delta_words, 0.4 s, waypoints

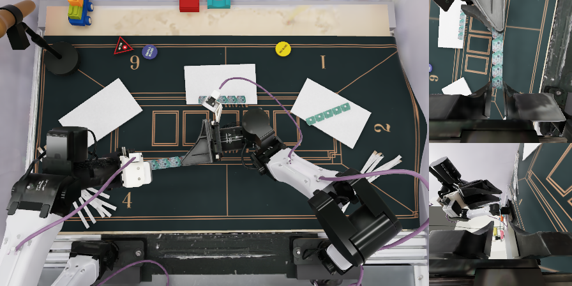R -61 671 44, -99 9 -12, 8 99 7, 35. L -179 669 24, 68 71 15, 15 6 -99, 23. Camera 813, 1 99 12, 100 -1 0

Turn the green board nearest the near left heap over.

R right 16 near 2 ccw 1 L near 1 tipaway 0 close 7
